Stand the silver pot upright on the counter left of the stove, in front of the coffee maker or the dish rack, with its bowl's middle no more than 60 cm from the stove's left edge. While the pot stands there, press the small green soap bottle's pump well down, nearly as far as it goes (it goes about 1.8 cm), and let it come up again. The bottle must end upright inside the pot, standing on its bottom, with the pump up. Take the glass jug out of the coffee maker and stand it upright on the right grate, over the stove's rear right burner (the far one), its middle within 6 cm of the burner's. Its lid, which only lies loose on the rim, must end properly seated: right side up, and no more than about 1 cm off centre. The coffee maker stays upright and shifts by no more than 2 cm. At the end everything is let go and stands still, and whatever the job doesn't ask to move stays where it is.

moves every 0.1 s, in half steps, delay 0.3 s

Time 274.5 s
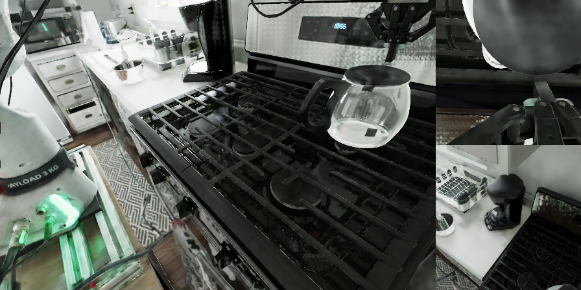C537 R586546370509599507435501576000e463466342

R516508505505498496500
R516508505505500496500
R516508505505500496500
R513508502
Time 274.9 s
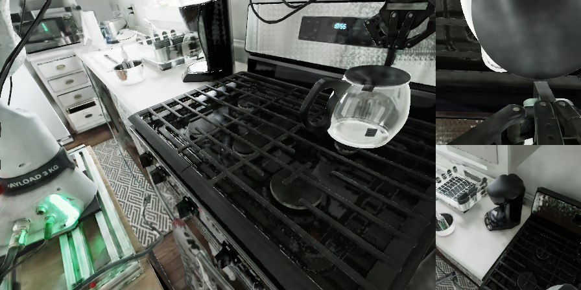C537 R587548370509599507435501576000e464466342

R512506501
R507502500
R506500502
R503496502
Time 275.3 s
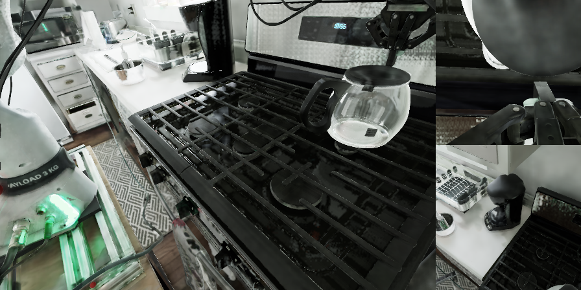C537 R588549370510599509435500576000e464467342

R503496502
R503496502
hold
hold
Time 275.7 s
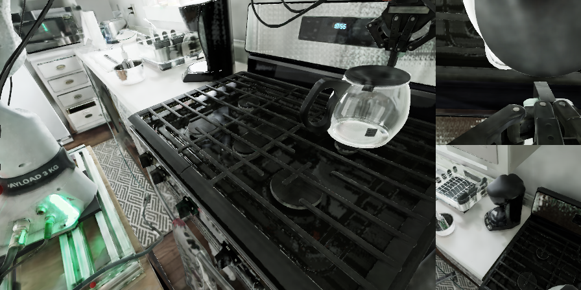C537 R588549370510599509435500576000e464467342

hold
hold
R496500502
R496500502
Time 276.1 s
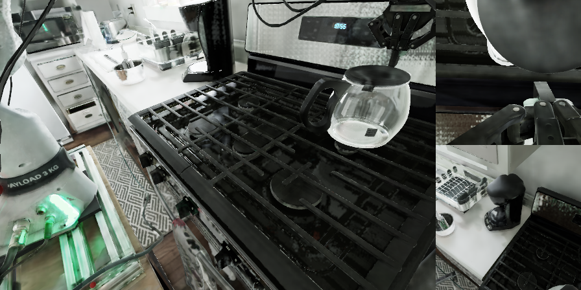C537 R589548370511599509435500576000e464467342

R496500502
R497500500
hold
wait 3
R495500496
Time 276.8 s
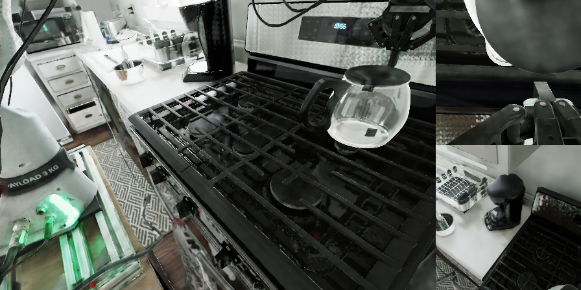C537 R589549370510599509435500576000e465468342

R492500494
R489500492
R486502489
R485502486
R484502485
R482500484
R480500483
R479498484
R479496484
R481494486
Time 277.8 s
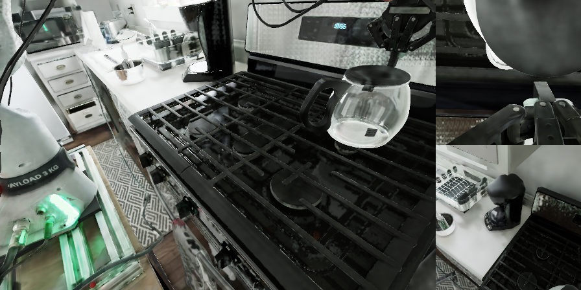C537 R588549370510599509435500576000e465468342

R481494488
R483494490
R483494490
R481498488
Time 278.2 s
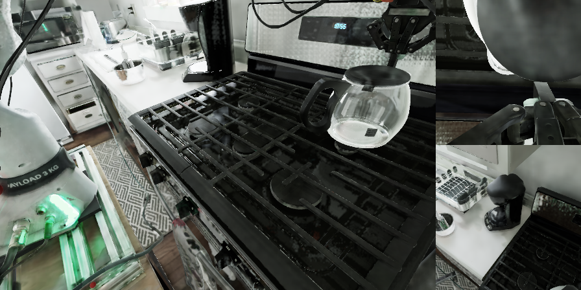C537 R588550369509599509435499576000e464467341

R479508492
R479518494
R484524498
R493520500
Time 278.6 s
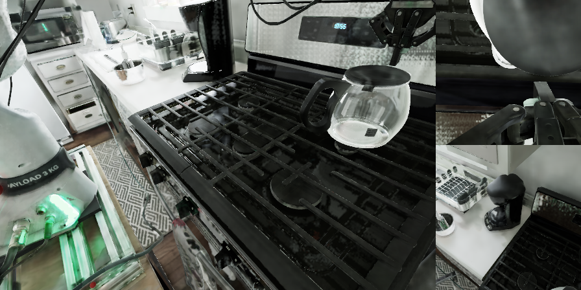C537 R588546368512599509435501576000e463465341

R497516500
R497516500
R497514500
R497514500
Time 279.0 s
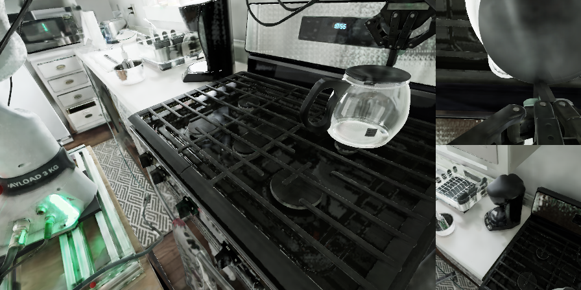C537 R586547368512599509435501576000e461463340

R496514499
R495514496
R494514495
R494514495
R494514495
R494514495
R494514495
R495514494
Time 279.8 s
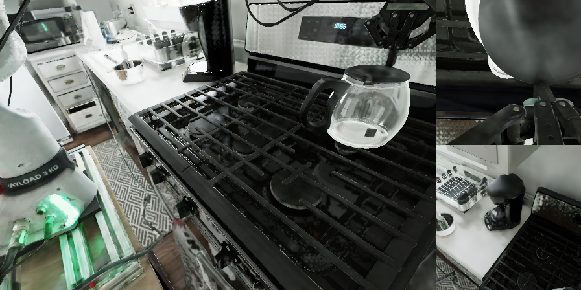C537 R586547367512599509435500576000e461462340

R496514495
R496514495
R498514496
R498514496
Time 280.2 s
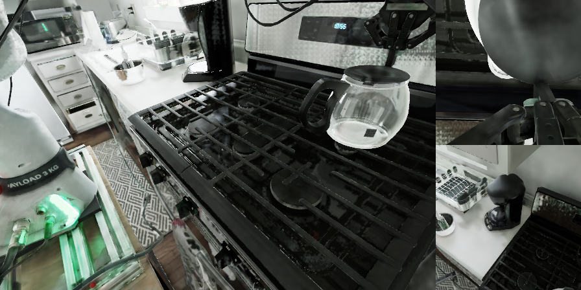C537 R585547367511599509435500576000e461462340

R498514496
R498514496
R498514496
R497512498
R498508499
R498506499
R498502499
R498500499
hold
R498498499
R498496499
R498492499
R498490499
R498486499
R498484499
R498478499
R500474500
R502474501
R503476502
R503478502
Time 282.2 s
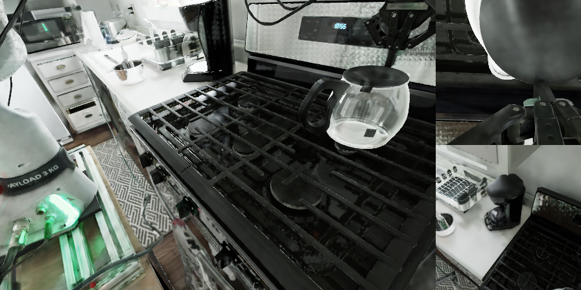C537 R585547367511599509435500576000e461462340

R504480501
R504482501
R506482502
R508486503
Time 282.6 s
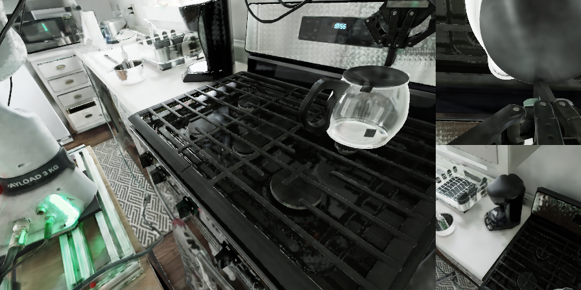C537 R584546367510599509435500576000e460461340

R508494503
R505500504
R505504504
R503506502
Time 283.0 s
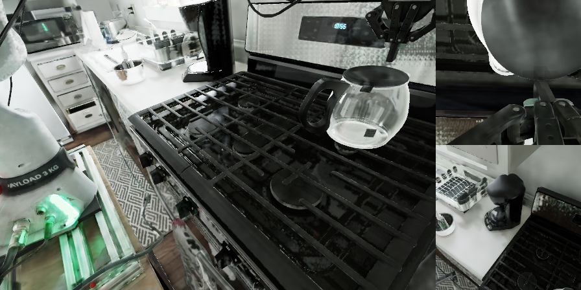C537 R585543367510599509435500576000e460461340

R504506501
R504506501
R504506501
R504504501
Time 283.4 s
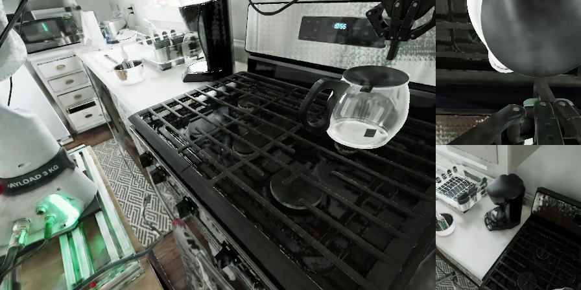C537 R584543367510599509435500576000e460461340

R504502501
hold
hold
hold
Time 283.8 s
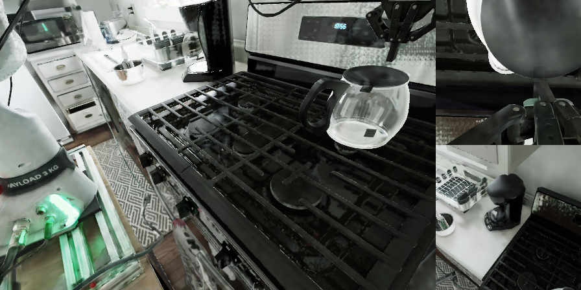C537 R585544367510599509435500576000e461462340

hold
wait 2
R496482499500500500514
R492464497500500500511
R477440490504500495529
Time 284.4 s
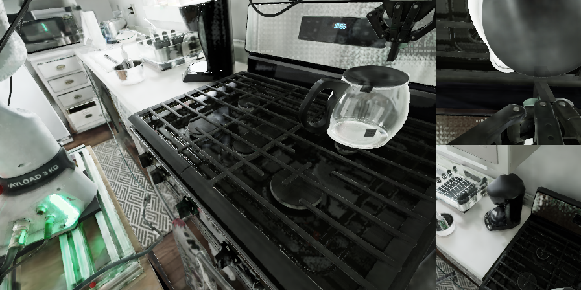C537 R585544367510599509435500576000e461462340

R459422484508500493520
R430426470516502482537
R425446466515502484527
R396462452519504474518
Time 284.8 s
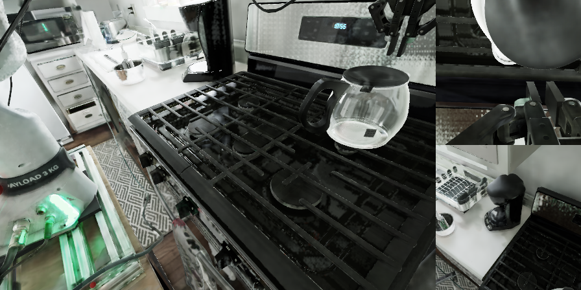C537 R586538367512599511435500576023e458459340

R370480443525504466526
R347488438531506458517
R327496431532506457530
R314506428528506459521
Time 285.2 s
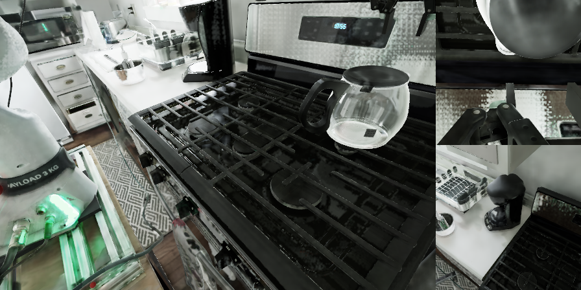C537 R582529363526594522436499577051e446448336

R330514437520506467519
R355510447510506473510
R395506467500504483507
R426504482496502489500
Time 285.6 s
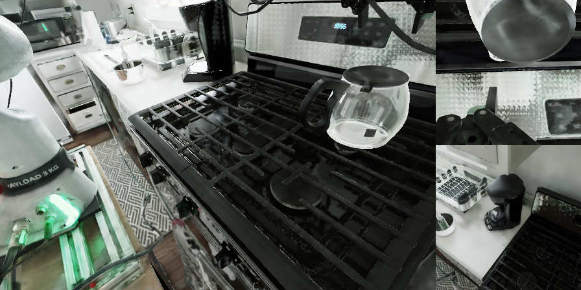C537 R566527354547579541439496579081e428437333

R449506492494500495500
R462508494494500498500
R468510493493500500500
R470510493493502500500
